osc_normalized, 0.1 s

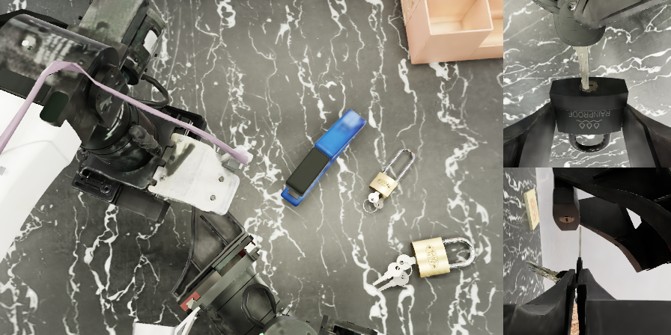R 274 55 150, 78 62 3, -2 -2 100, 4. L 321 119 144, -13 -22 -97, -89 46 2, 55. Camera 160 10 750, 24 -3 -97, -10 -100 1

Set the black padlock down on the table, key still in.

[0.000, 0.000, 0.000, 0.000, 0.000, 0.000, 1.00, 0.000, 0.000, 0.000, 0.000, 0.000, 0.000, 0.69]
